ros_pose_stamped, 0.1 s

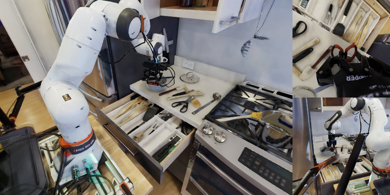R 596 207 93, -16 2 -99, -54 84 10, 59. Camera -36 -496 639, 52 63 -58, 76 -65 -2
pose: {position: {x: 0.5964, y: 0.2071, z: 0.0931}, orientation: {x: 0.285, y: -0.955, z: -0.031, w: 0.076}}
gripper: {position: 0.0587}

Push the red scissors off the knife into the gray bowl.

pose: {position: {x: 0.6065, y: 0.2059, z: 0.0895}, orientation: {x: 0.301, y: -0.951, z: -0.022, w: 0.071}}
gripper: {position: 0.0236}
